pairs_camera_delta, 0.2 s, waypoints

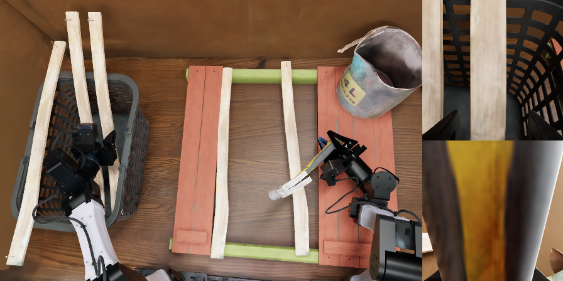R 319 -8 953, -61 -76 24, 35 -53 -78, 36. L -307 -17 981, 12 -71 69, 99 2 -15, 52. Camera 1128, -13 -26 -96

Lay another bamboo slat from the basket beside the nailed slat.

R: position x=-9 y=+27 z=+4 rotation rx=-2.0 ry=-0.1 rz=-10.3 grip=-36 | L: position x=+2 y=+2 z=+5 rotation rx=-0.2 ry=+0.3 rz=+0.9
